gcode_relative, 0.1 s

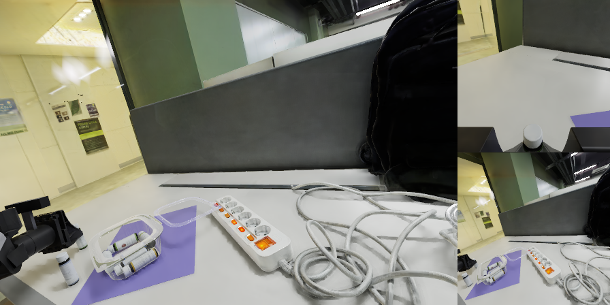R 376 426 49, 85 50 -15, 50 -86 0, 20. Camera 148 -328 329, 81 54 -23, 50 -84 -22

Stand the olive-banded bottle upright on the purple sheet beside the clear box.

G91 G1 X0.0 Y0.0 Z0.0 A0.0 B0.0 C0.0 S0.0
